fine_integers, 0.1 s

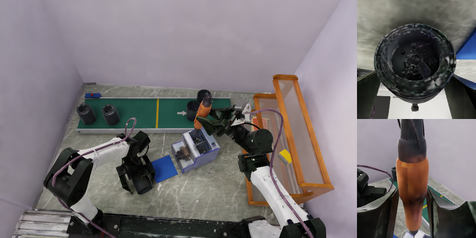R 329 -95 370, 51 81 30, 85 -53 -2, 38. L 167 139 35, -22 -12 -97, 51 -86 -1, 89. Camera -101 -22 985, 54 2 -84, 6 -100 2
32864,-9462,36981,-13190,-7131,-17774,3806,16730,13898,3538,29472,8053,-3841,8861

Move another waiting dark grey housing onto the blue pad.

32868,-9465,36978,-13201,-7126,-17765,2044,16533,14111,4096,29591,8088,-3716,8900
